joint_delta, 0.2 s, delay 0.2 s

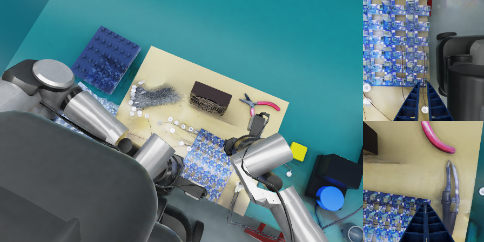R joints -21 -54 42 -111 144 -72 136, 314 -241 27, 21 2 -98, 9 -100 0, 0. L joints -56 16 -90 -104 -139 -68 -104, 151 -86 16, -1 -26 -97, -100 4 0, 12. Camera 147 -111 893, 20 9 -98, 41 -91 0

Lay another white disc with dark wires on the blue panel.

R500501502503499500499500 L483509518458516468485501
